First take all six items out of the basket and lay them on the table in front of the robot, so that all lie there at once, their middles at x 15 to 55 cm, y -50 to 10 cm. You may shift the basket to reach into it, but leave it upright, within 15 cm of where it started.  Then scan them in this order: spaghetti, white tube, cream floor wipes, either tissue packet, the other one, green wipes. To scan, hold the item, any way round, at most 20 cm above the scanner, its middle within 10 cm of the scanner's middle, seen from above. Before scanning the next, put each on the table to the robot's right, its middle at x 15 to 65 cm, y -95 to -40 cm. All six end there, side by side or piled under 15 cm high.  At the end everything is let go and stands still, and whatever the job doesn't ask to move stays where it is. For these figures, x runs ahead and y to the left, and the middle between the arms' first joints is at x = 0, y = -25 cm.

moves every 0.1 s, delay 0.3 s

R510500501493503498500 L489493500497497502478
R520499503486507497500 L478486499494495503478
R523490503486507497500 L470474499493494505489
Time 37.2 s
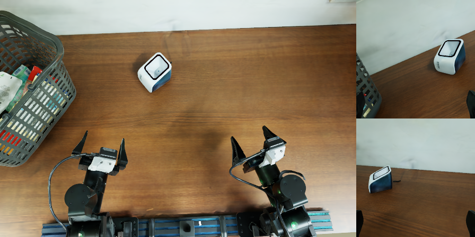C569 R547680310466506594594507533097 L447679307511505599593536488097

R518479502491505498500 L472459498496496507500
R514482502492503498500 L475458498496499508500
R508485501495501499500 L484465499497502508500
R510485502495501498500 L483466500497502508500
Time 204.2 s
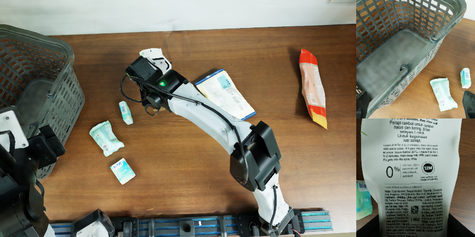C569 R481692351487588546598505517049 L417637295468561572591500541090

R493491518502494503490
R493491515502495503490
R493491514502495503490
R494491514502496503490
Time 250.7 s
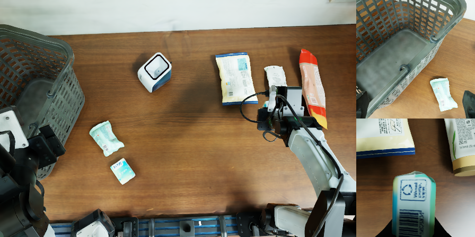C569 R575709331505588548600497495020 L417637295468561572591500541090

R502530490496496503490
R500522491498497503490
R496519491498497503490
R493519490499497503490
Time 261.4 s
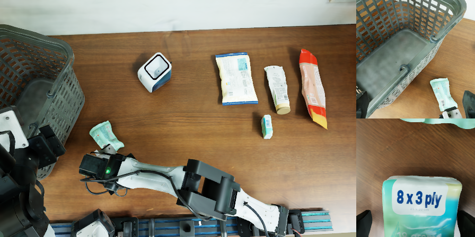C569 R451729289487598518577498564080 L417637295468561572591500541090

R500500500500500500460
R500500500500500500460
R500500501500500500460
R500500500500500500460
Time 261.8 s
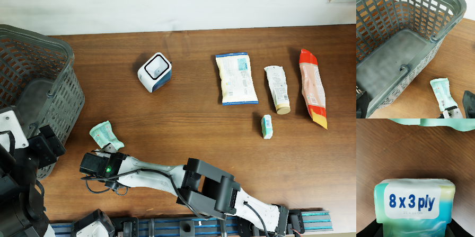C569 R452729290487598517577499564044 L417637295468561572591500541090

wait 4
R500491500
R499482500
R501467503
R499453507502501504490
R500438520505502508490
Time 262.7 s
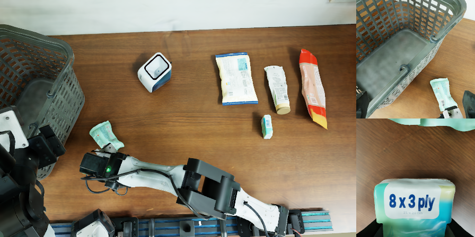C569 R453729289489598517577498564044 L417637295468561572591500541090

R501423532508502512490
R496431529508501513490
R498435537510501512490
R504443543511501510490
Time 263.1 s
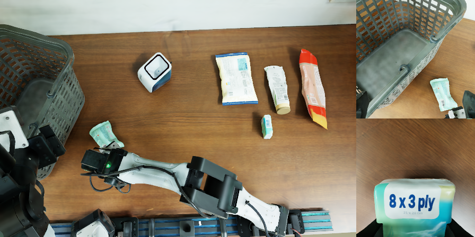C569 R458722292493598516578495562044 L417637295468561572591500541090

R507447547511502509490
R508447549511502509490
R503449541511501509490
R502451538511500509490
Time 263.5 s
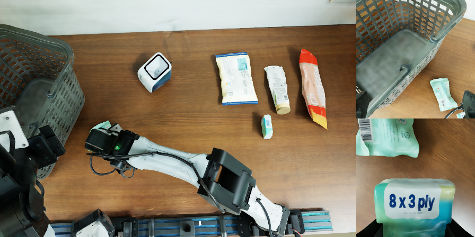C569 R461711305488597522580497560044 L417637295468561572591500541090

R502452539511500510490
R502452540511501510490
R502451542511501510490
R502451543512501510490
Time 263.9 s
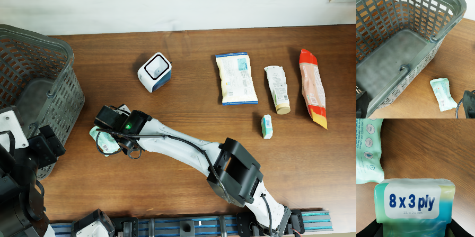C569 R464706319485595528582496557044 L417637295468561572591500541090

R501454541512500510490
R503457541511501509490
R504458542511501509490
R502460540511501509490
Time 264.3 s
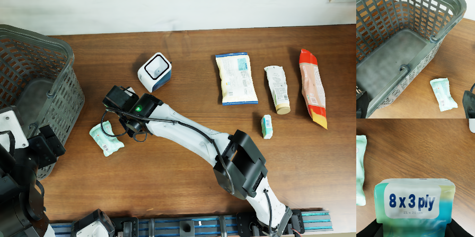C569 R467701330482593533583497555044 L417637295468561572591500541090

R503466541510500508490
R502470541509500507490
R501474539508500507490
R502481539508500506490
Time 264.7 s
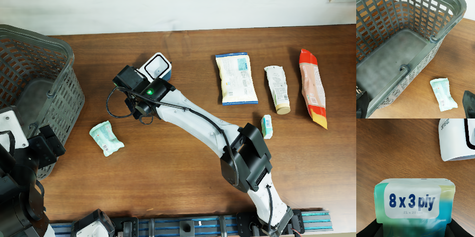C569 R470694345477588542585497553044 L417637295468561572591500541090

R502483540508500506490
R501482537507500506490
R501482536507500506490
R500483533507499506490
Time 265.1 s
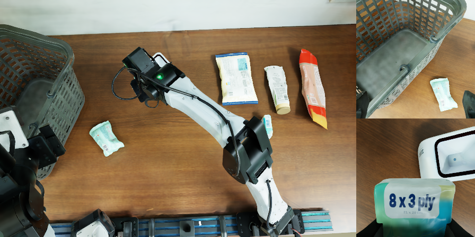C569 R473692359475584548586497550044 L417637295468561572591500541090

R499484529507499506490
R498485524506499506490
R496484517505499505490
R495484514505499505490
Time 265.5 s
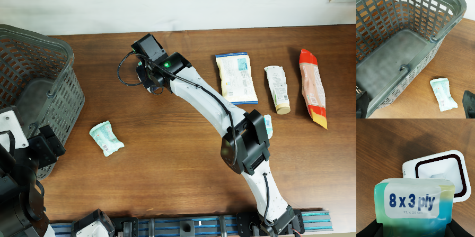C569 R476691368474581552587497549044 L417637295468561572591500541090

R494483513505499505490
R495484513505499505490
R496484513505499505490
R496485512504500504490
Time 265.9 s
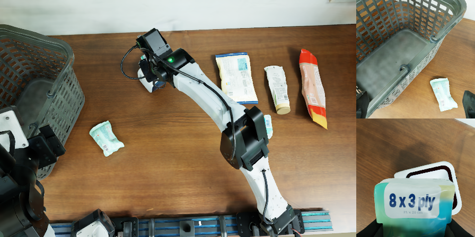C569 R476692373472579554587498548044 L417637295468561572591500541090

R496484512504500504490
R496485511504500504490
R496486507503499504490
R495485505503499504490
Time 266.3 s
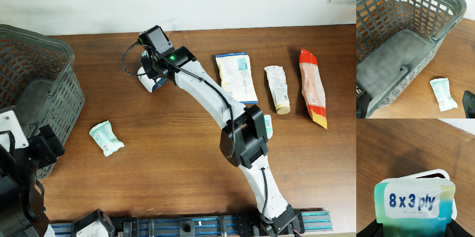C569 R477692377471578556588498548044 L417637295468561572591500541090

R494484504503499504490
R493483503504499504490
R493483503504499504490
R494484503503499503490
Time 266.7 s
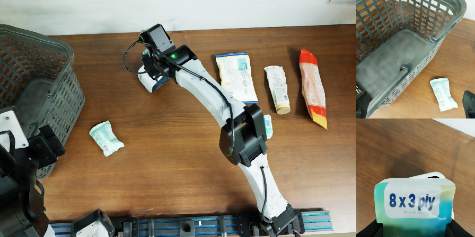C569 R477692378471578556588498548044 L417637295468561572591500541090

R495486501502499502490
R496489501
R498498499
R499501498
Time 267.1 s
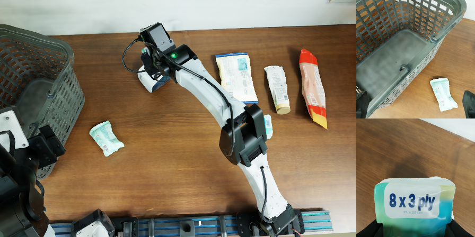C569 R476689379469576558588499548044 L417637295468561572591500541090

R499501498
hold
hold
hold
R510500492499502500490
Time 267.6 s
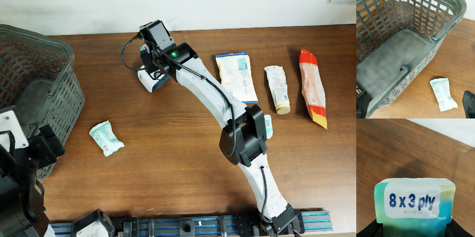C569 R476688379469576558588499548044 L417637295468561572591500541090

R520499484498503499490
R531497475496505499490
R536483473498506500490
R538474475499508502490
R540475476499509502490
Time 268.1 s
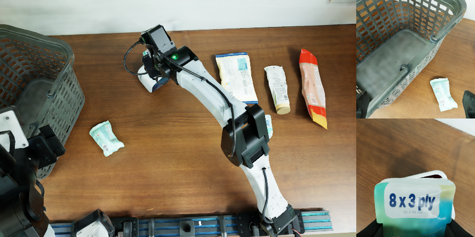C569 R480694374472580553587498548044 L417637295468561572591500541090

R542484475498510502490
R542491474498510501490
R542493474498510500490
R542492474498510500490
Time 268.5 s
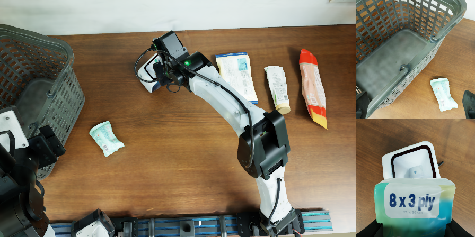C569 R492690364475582551590500543044 L417637295468561572591500541090

R542492475498510500490
R544493474498510500490
R544496472498510499490
R543498472497509499490
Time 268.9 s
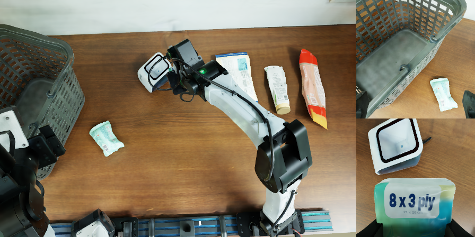C569 R503689356479585549593501538044 L417637295468561572591500541090

R543499471497509499490
R544500471497510499490
R542501471497510499490
R541502471497509499490
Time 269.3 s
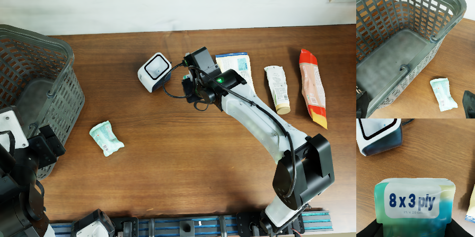C569 R513689349483587547595501532044 L417637295468561572591500541090

R542504470496509498490
R541505470496509498490
R540505470497509499490
R541507470497509499490
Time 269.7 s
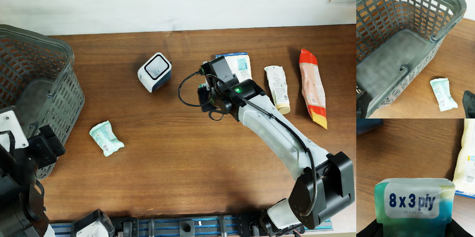C569 R525690340488589544597501526044 L417637295468561572591500541090

R540507470496508499490
R539509469496508499490
R538510468496507499490
R537511468495506499490
